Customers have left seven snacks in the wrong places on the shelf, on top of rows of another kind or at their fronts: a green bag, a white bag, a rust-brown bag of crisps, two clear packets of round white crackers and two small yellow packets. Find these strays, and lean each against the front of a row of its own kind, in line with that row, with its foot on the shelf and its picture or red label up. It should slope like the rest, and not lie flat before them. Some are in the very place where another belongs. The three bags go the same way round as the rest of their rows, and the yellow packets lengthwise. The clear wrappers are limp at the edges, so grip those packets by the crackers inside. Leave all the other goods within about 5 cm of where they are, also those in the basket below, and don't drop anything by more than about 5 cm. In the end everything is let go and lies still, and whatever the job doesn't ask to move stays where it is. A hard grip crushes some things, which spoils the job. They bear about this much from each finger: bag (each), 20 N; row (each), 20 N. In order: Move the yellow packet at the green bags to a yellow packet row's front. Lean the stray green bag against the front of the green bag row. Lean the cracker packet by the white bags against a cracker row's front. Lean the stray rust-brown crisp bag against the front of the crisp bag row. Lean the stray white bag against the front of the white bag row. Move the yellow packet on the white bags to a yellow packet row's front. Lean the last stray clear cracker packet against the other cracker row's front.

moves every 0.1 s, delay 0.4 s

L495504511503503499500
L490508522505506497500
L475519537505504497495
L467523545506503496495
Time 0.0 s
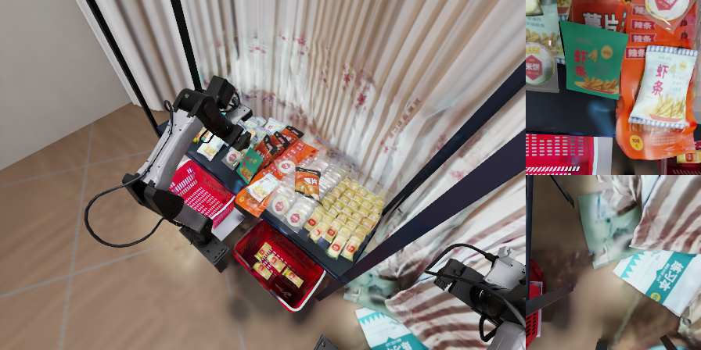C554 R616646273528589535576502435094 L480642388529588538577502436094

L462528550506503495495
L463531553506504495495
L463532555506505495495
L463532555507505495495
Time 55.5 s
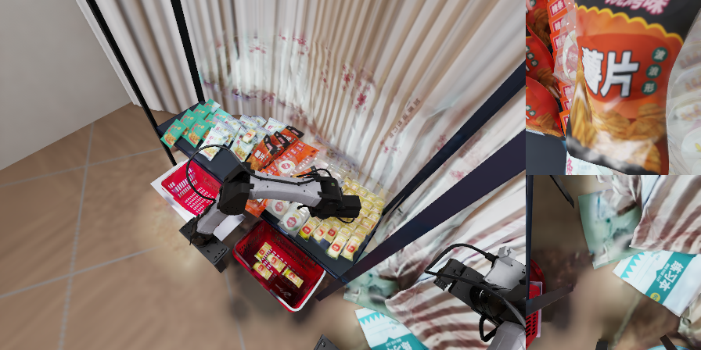C554 R616646273528589535576502435094 L544678360497566575539570440093

L501506524495503491500
L504509522495499493500
L505514521495497495500
L505513518496496496500
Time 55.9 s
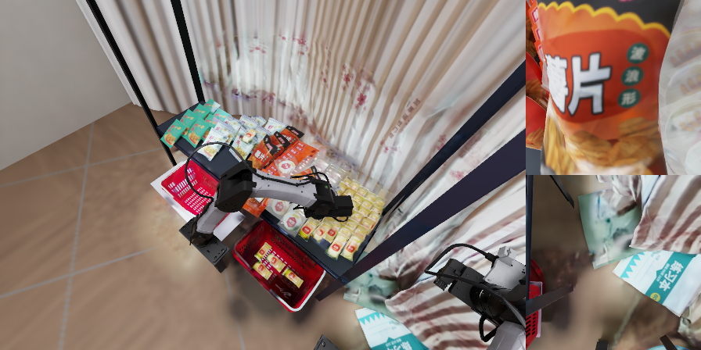C554 R616646273528589535576502435094 L542688365498567575529572437093

L505517515496496497500
L506518513496497498500
L504518515496496498500
L503514513496496498500
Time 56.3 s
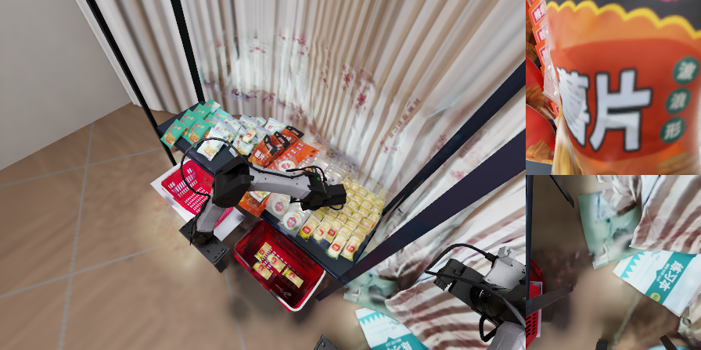C554 R616646273528589535576502435094 L540691373498567574531571436093

L503509510497497497500
L505503505497499495495
L506500502498499494495
L506500502498499495495
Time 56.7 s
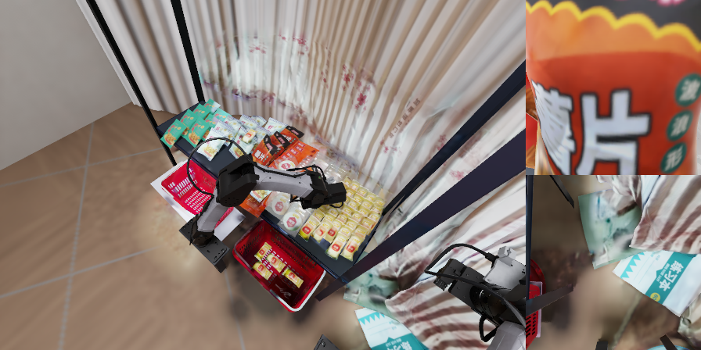C554 R616646273528589535576502435094 L541695375495568573531571436093

L506500502498499495495
L505500502498499495495
L505500502498499495495
L504499502499499496495
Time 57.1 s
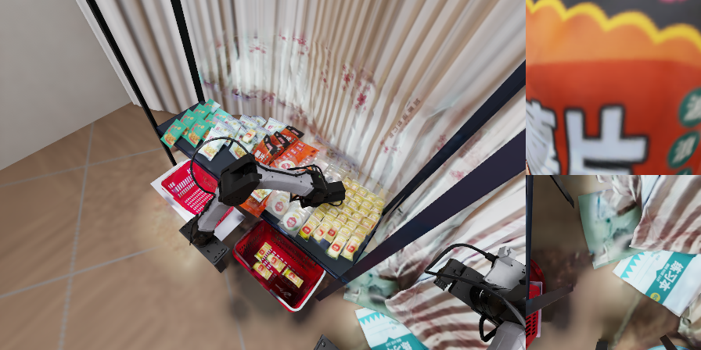C554 R616646273528589535576502435094 L540696377493568573530571436089

L503499501499500497495
L502498500500500498495
L501498500500500498508
L501498499
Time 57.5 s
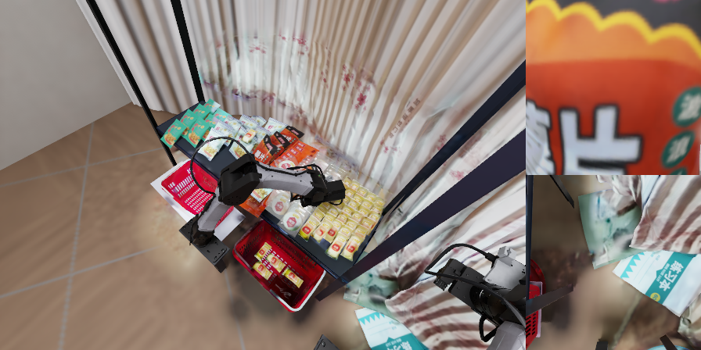C554 R616646273528589535576502435094 L541697377494570572532569435085

hold
L499498499
L498498499
L498498499
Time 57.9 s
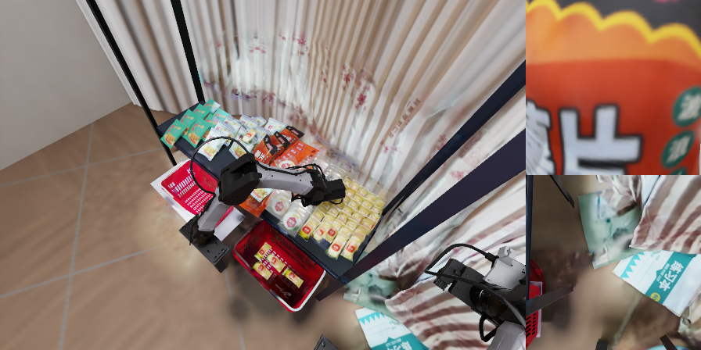C554 R616646273528589535576502435094 L542697378495570571534568435085

L498498499
L498498499
L498498499
L498499499
L498499499
L498499499
L498499500
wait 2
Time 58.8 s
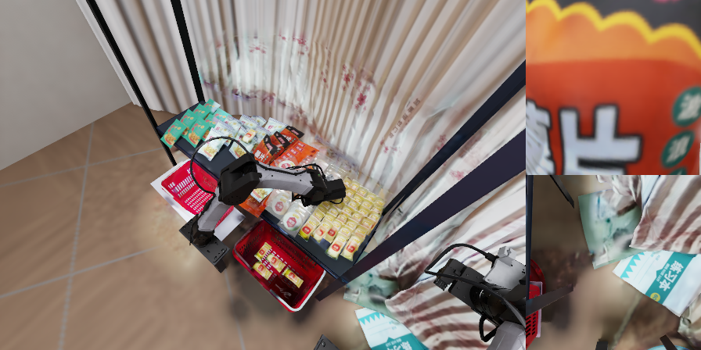C554 R616646273528589535576502435094 L542697378496570571534568435085

L497487499501500498500
L496474498501500494500
L495463497502501491500
L495458497502501490500
L496473498501500494500
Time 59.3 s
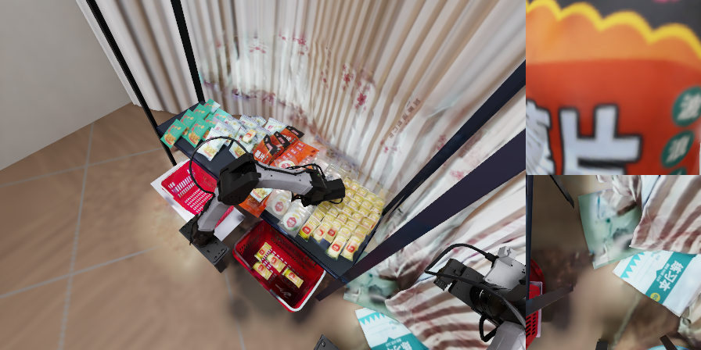C554 R616646273528589535576502435094 L542696378496570571535568435085

L498490499
L499503499
L499505499
L500505499
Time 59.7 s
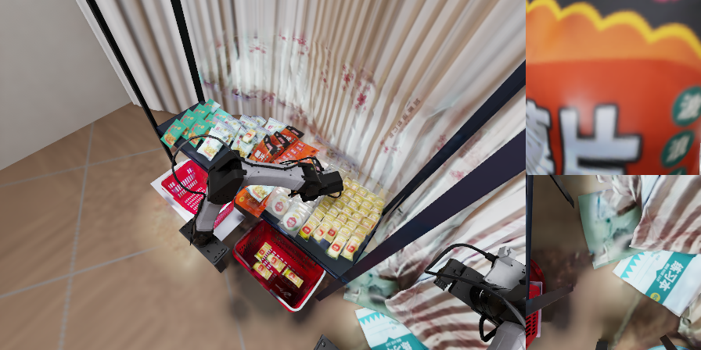C554 R616646273528589535576502435094 L540685377503569572542565436085

L500505499
L501505500
L502504500
L503504500
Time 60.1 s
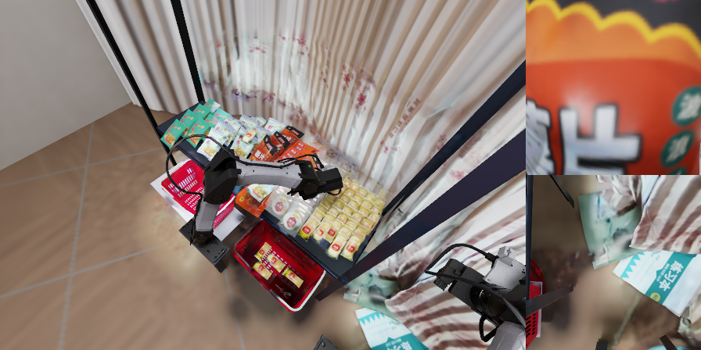C554 R616646273528589535576502435094 L540682377504568573543564437085

L503504500
L503502500
L502499500
L502498500
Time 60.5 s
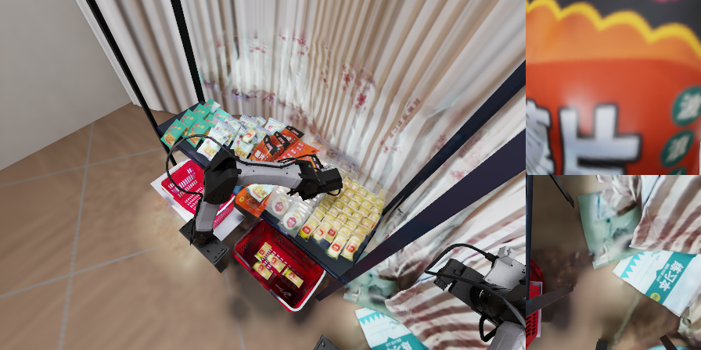C554 R616646273528589535576502435094 L539683377503569573542565437085

L501498500
hold
hold
hold
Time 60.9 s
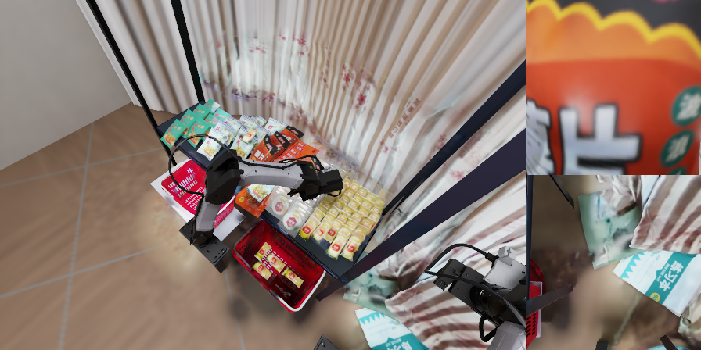C554 R616646273528589535576502435094 L540684377503569572541565436085

L496496504501502493500
L492493508501504487500
L480491512501505484500
L477480516502505480500
L476475520503505477500
L477477520503506476500
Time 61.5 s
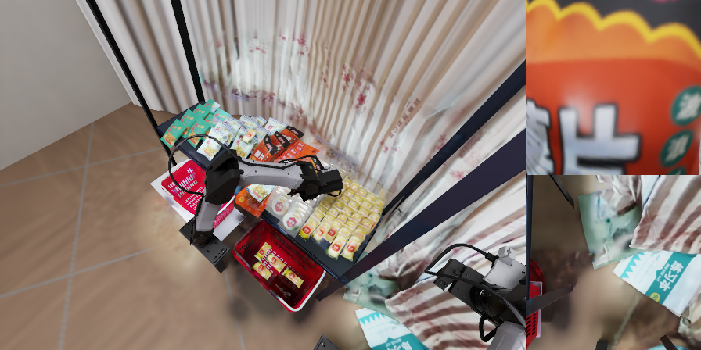C554 R616646273528589535576502435094 L539685377504569572542564436085

L475482518502508476500
L475483518502509476500
L472483518503510473500
L470481519504511471500
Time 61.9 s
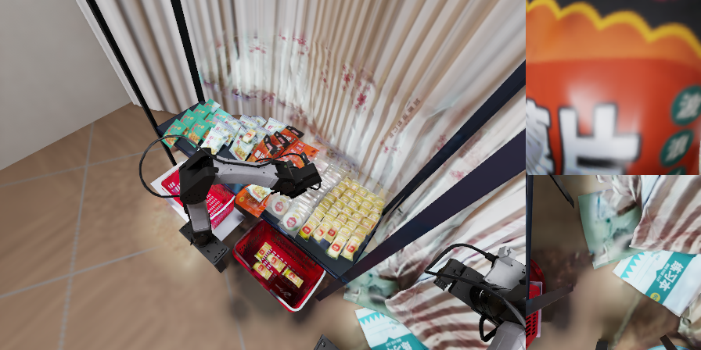C554 R616646273528589535576502435094 L528684380515568572550557435085

L467482520506512470500
L468481520507512470500
L473481518509513471500
L478481516511514473500
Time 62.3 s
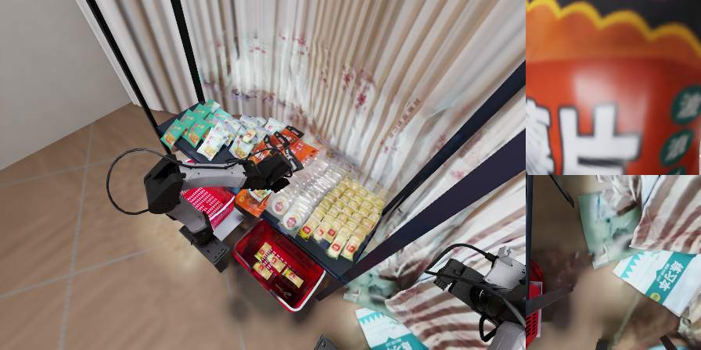C554 R616646273528589535576502435094 L513684386529565570559545433085

L482483514513514475500
L483485513514514477500
L483489512514513479500
L483491511514511482500
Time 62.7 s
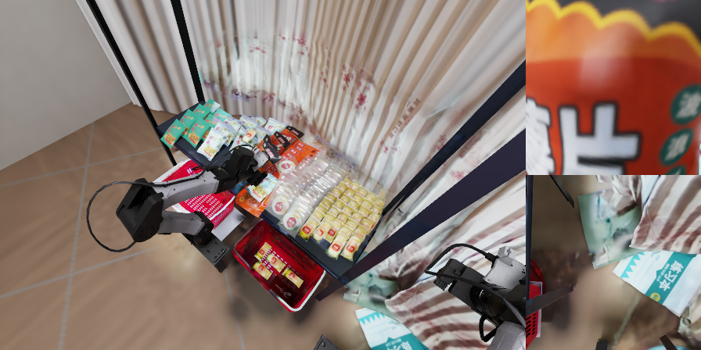C554 R616646273528589535576502435094 L495685394542557571570530435085

L488503511509510486500
L493514510504510490500
L504517509501511493500
L512517508500511496500
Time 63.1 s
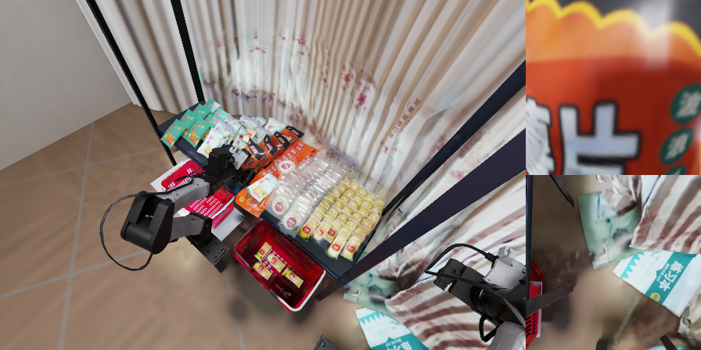C554 R616646273528589535576502435094 L482689400551548571575516436085

L516511508501511497500
L516504511502509498500
L515495514505509498500
L515493513506508498500
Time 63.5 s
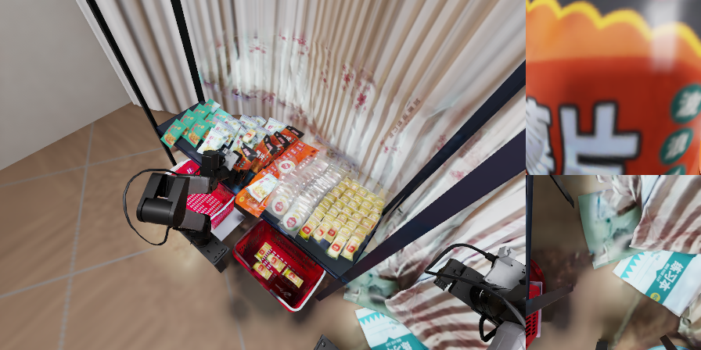C554 R616646273528589535576502435094 L477701403555551566576503435085

L513492508507508498500
L511491504507507498500
L509491501507506498500
L509491500507506499500
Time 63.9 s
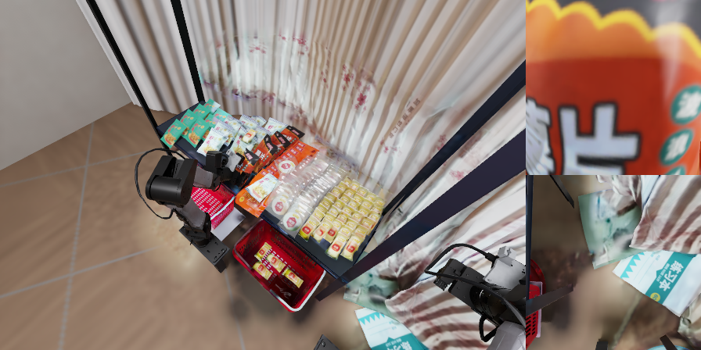C554 R616646273528589535576502435094 L479708405557557559574496433085

L509491501507506499514
L509491501507506499509
L508492500506506499506
L506492500505505498500
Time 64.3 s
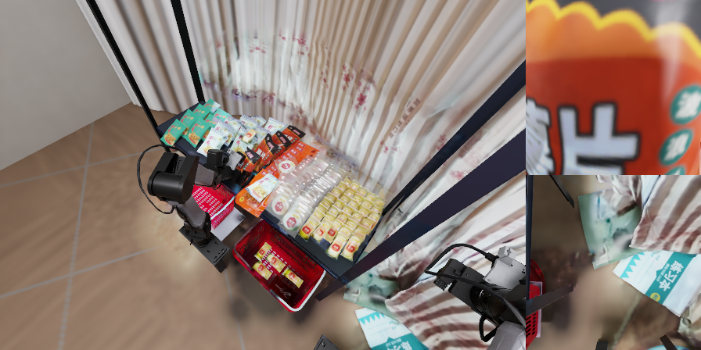C554 R616646273528589535576502435094 L479708407558557559573496432085

L505494499503504498500
L504496498502503498500
L496489493505500498500
L488482488508497498500
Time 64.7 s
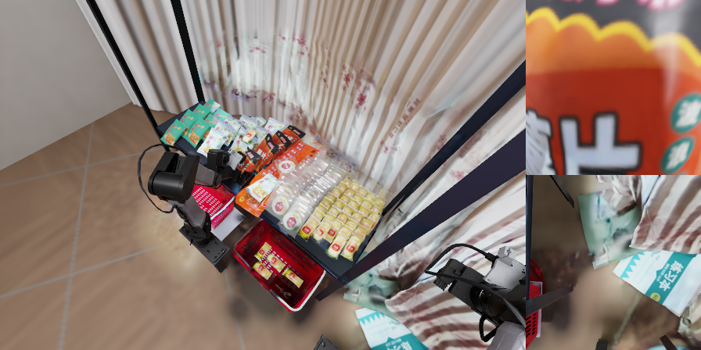C554 R616646273528589535576502435094 L480707407559555559572498430093

L480474482512494498500
L474469482514491498500
L471470486514489499500
L472474487513489499500
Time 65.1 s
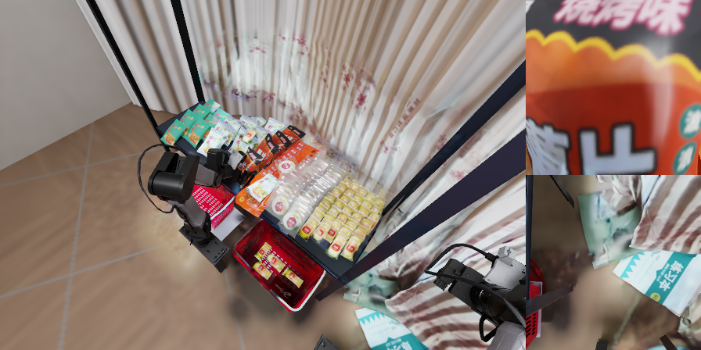C554 R616646273528589535576502435094 L482705407562551559569500427093

L479488492507491500500
L485502495500493501500
L489512498496494501500
L489513498495494501500
